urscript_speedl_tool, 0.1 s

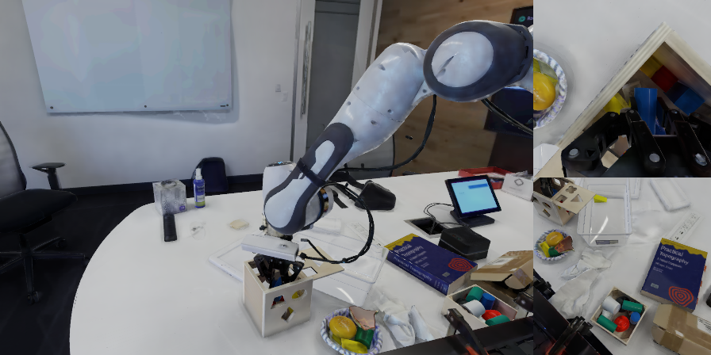R 45 570 671, 2 99 -12, -91 7 40, 29. Camera 661, 1 35 94, 100 -3 0

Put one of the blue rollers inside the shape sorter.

speedl(in_tool([0.000, 0.000, 0.000, 0.00, 0.00, 0.00]), a=5)
rq_move(254)
